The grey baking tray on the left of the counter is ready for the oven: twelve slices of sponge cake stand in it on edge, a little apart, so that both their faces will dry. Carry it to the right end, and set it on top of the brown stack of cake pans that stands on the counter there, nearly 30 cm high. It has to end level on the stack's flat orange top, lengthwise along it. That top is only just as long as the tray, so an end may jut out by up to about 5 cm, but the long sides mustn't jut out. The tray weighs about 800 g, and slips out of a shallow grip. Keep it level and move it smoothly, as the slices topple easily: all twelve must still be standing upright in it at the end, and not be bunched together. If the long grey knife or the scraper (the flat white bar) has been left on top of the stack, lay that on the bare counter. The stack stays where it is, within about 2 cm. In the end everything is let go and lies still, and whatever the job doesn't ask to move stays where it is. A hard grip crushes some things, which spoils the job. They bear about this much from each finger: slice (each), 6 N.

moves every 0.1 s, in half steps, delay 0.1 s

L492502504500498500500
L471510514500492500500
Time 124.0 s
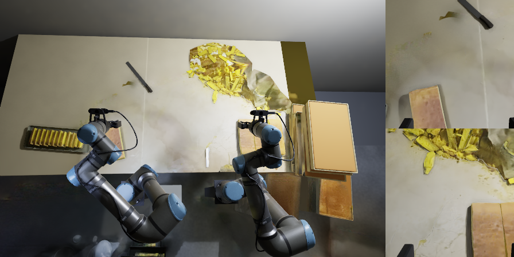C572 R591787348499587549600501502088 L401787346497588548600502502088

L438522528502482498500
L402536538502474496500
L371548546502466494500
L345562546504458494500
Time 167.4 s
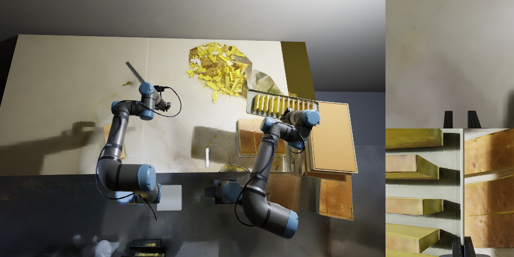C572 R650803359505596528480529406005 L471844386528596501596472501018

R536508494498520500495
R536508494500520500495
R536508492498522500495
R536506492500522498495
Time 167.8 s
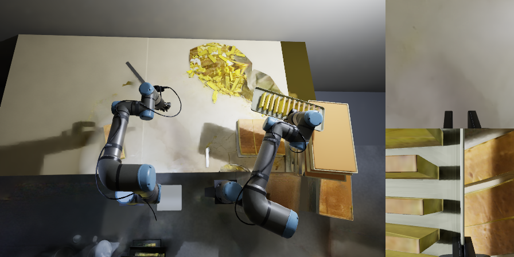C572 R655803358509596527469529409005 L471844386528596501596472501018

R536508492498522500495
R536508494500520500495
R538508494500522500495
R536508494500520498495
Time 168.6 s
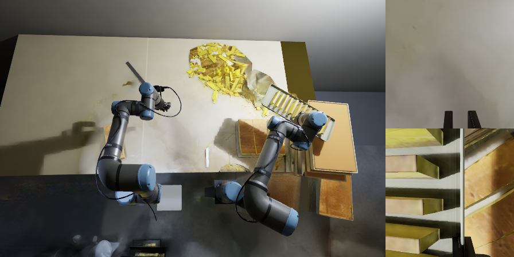C572 R667805355515596524447528420005 L471844386528596501596472501018

R536506494500522500495
R536506494498522500495
R536506494500522498495
R536506492500520500495
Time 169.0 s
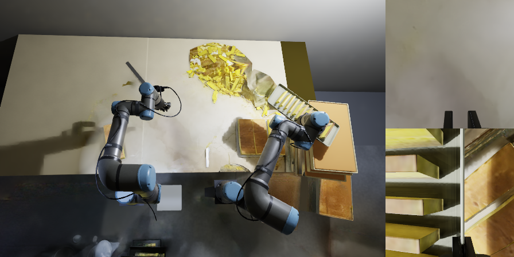C572 R673806354518596521437528428005 L471844386528596501596472501018

R536508492500520500495
R538510492498522500495
R536508492498522500495
R536506492500522500495
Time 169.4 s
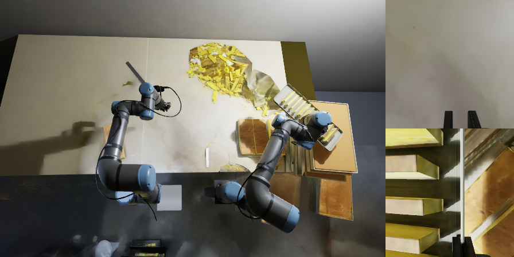C572 R679807353521596519428528436005 L471844386528596501596472501018

R536506492500520500495
R536508492500520498495
R538506492498520498495
R536508492498522500495
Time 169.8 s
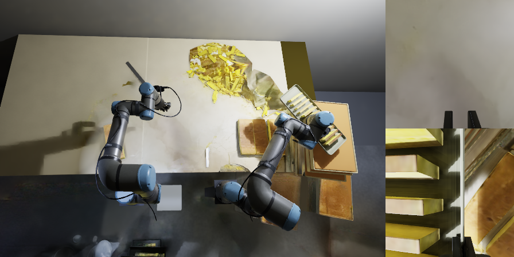C572 R684808351524596517421529446005 L471844386528596501596472501018

R538506492498522500495
R536508492500522500495
R536506492500522500495
R535508490500522500495
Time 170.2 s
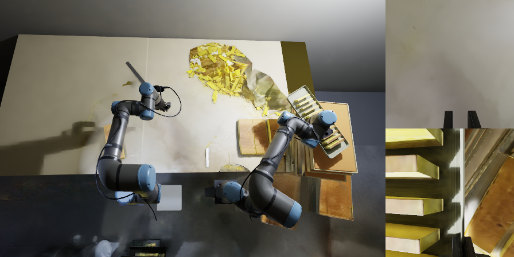C572 R690809350525596513414528457005 L471844386528596501596472501018

R536508492498520500495
R535508490498520500495
R536508492498522500495
R535508490500522500495
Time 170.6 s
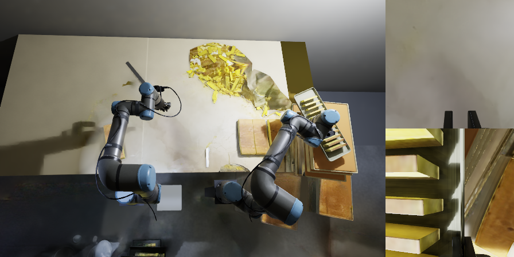C572 R696809349526596510410528468005 L471844386528596501596472501018

R535508490500522500495
R535508490500520500495
R536506492498522498495
R536508492498520500495
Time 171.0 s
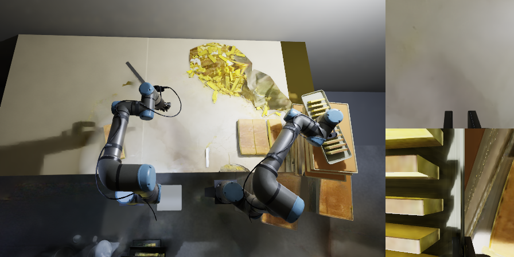C572 R702810348527596507406528480005 L471844386528596501596472501018

R535508490498522500495
R535510490500520500495
R533508490498520500495
R533508490498520500495
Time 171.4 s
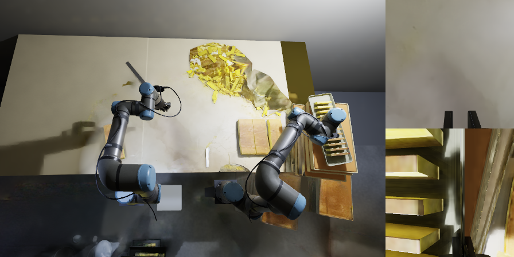C572 R708811346528596503404528491005 L471844386528596501596472501018

R526506492498514500495
R522508493500510498495
R522508495500508500495
R526510492500512500495
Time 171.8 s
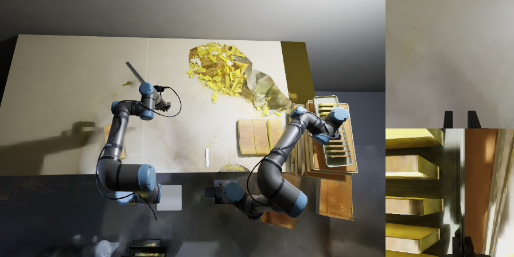C572 R711812346528596501404528498005 L471844386528596501596472501018

R524512495498510500495
R518510495498508500495
R516510495
R516510493500506500495
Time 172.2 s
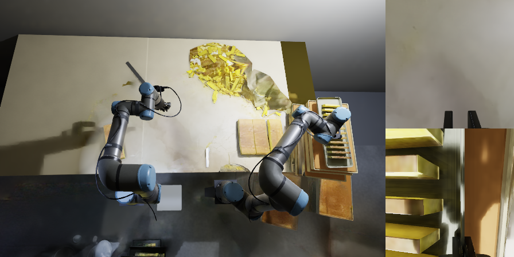C572 R715813345528596499404528503005 L471844386528596501596472501018

R514510495
R514510495
R512510495498504500495
R514510495
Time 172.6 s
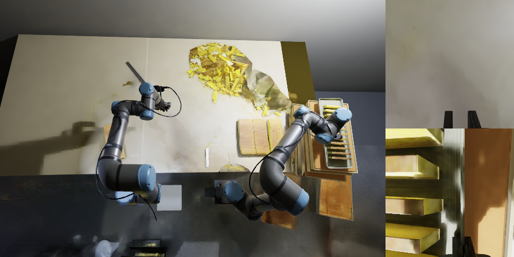C572 R716814344528596499404528505005 L471844386528596501596472501018

R512508497
R510508495
R510506497500502500495
R508506496
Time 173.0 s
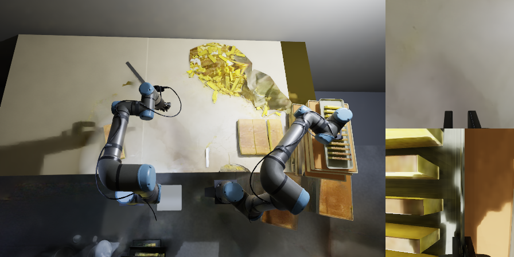C572 R718815344528596499404528506005 L471844386528596501596472501018

R508508498
R508506498
R508506498
R508506498
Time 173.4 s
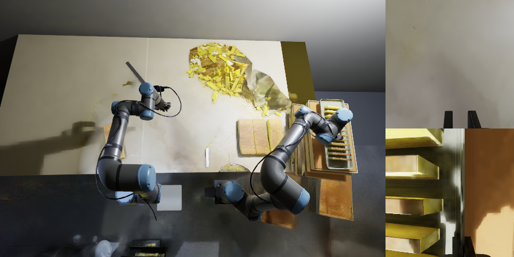C572 R718816344528596499404528506005 L471844386528596501596472501018

R508506498498502498495
R508508498
R508506496
R506508498
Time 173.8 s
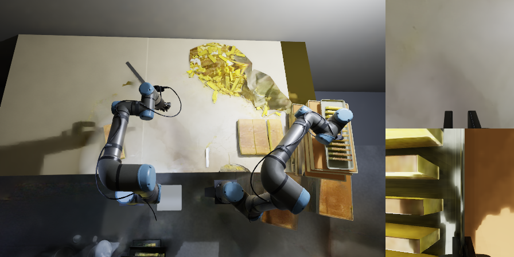C572 R719816344529596498404529507005 L471844386528596501596472501018

R508508498
R506508498
R506506498
R506506498
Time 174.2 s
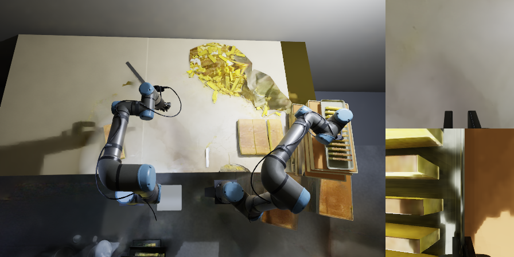C572 R720817344529596498404529507005 L471844386528596501596472501018

R506506498
R504504498
R504504498
R502504496
R502504496
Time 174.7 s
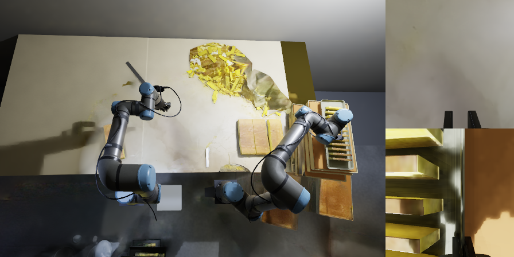C572 R720817344529596498404529507005 L471844386528596501596472501018

R502502498
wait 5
R500504500
R500506500
R500506500
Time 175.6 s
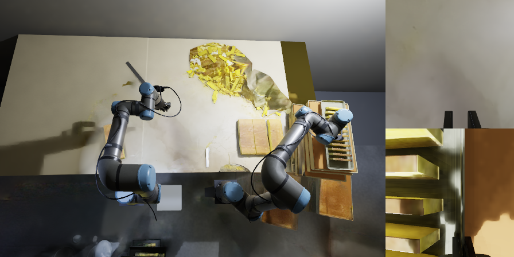C572 R721818343529596498405529507005 L471844386528596501596472501018

R500508500
R500508500
R498508498
R498506498
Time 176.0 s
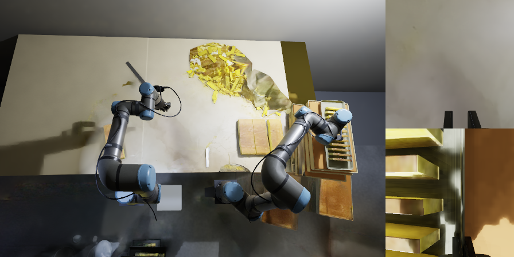C572 R721819344529596498405529507005 L471844386528596501596472501018

R498506498
R500504500
R500506500
R500506500
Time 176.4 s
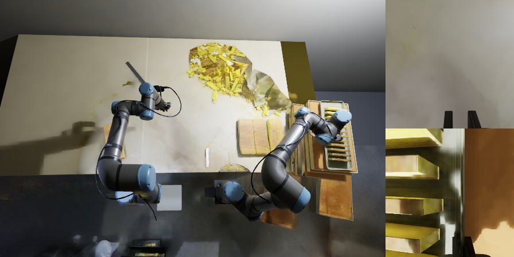C572 R721820344529596498405529507005 L471844386528596501596472501018

R498508498
R498508498
R498508498
R500504500
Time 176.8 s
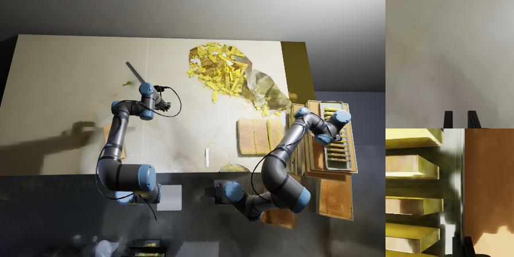C572 R721821343529596498405529507005 L471844386528596501596472501018

R500506500
R500506500
R500508500
R498508500
